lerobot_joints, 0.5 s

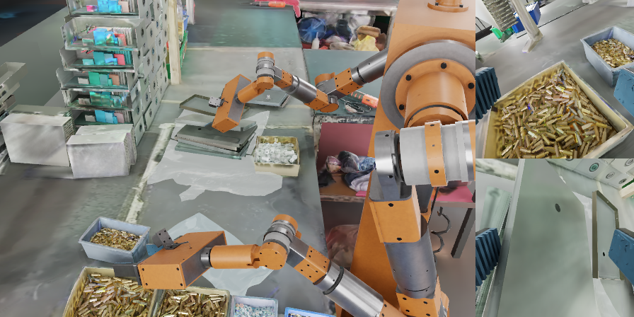R joints 139 -83 -131 -94 -9 103 15, 581 -246 125, 70 -34 -63, 5 -85 52, 82. L joints -70 -98 99 -140 13 52 20, 464 394 144, 93 1 -36, -11 -94 -32, 88. Camera 75 867 760, 30 -78 -55, -94 -35 0
{"right_j1.pos": 139.2, "right_j2.pos": -82.9, "right_j3.pos": -131.2, "right_j4.pos": -94.1, "right_j5.pos": -9.0, "right_j6.pos": 103.3, "right_j7.pos": 14.6, "right_grip.pos": 93, "left_j1.pos": -70.3, "left_j2.pos": -97.9, "left_j3.pos": 99.1, "left_j4.pos": -140.2, "left_j5.pos": 12.9, "left_j6.pos": 52.3, "left_j7.pos": 19.8, "left_grip.pos": 100}

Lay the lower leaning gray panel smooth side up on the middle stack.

{"right_j1.pos": 135.8, "right_j2.pos": -81.6, "right_j3.pos": -128.8, "right_j4.pos": -93.8, "right_j5.pos": -6.2, "right_j6.pos": 98.2, "right_j7.pos": 18.0, "right_grip.pos": 100, "left_j1.pos": -70.3, "left_j2.pos": -98.0, "left_j3.pos": 99.2, "left_j4.pos": -139.9, "left_j5.pos": 13.0, "left_j6.pos": 52.1, "left_j7.pos": 19.8, "left_grip.pos": 100}
